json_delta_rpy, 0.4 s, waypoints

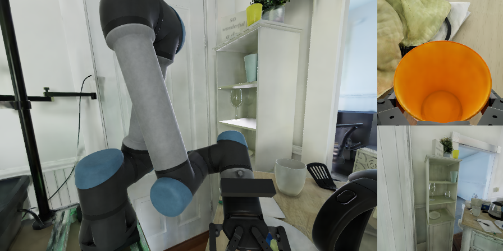R 180 -350 126, -47 -61 -64, -79 61 0, 68. Camera 7 -458 434, 51 84 -18, 85 -53 -4

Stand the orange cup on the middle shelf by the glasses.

{"arm": {"position": {"x": 2.7, "y": 8.6, "z": 28.0}, "rotation": {"roll": 0.0, "pitch": 0.0, "yaw": 0.8}, "grip": 0.33}}
